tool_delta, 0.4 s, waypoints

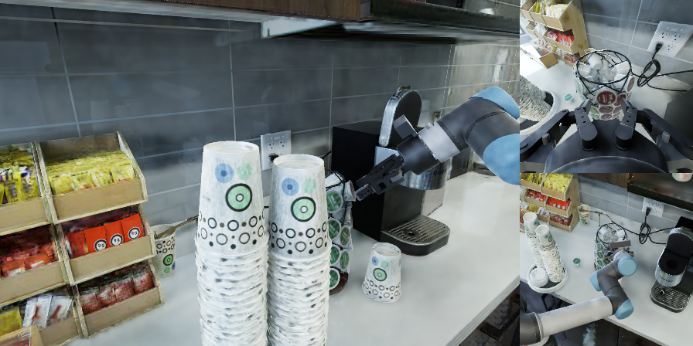R 223 250 638, -72 64 27, 35 0 94, 62. Camera 503, -1 31 95, 100 3 0

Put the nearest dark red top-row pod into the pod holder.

R505500514501500500500
